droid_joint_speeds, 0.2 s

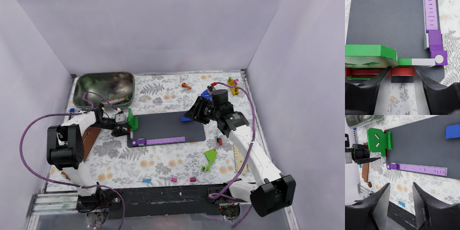R joints 16 75 67 -33 -22 40, 315 -125 235, 57 55 -61, 0 -74 -67, 38. L joints 1 111 67 -46 61 88, 338 183 52, 3 -88 -48, -100 -5 3, 34. Camera -81 -27 966, 48 -3 -88, -4 -100 1

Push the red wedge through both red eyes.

[0.00, 0.00, 0.00, 0.00, 0.00, 0.00, 0.59, 0.00, 0.01, -0.01, 0.03, 0.00, 0.00, 0.34]
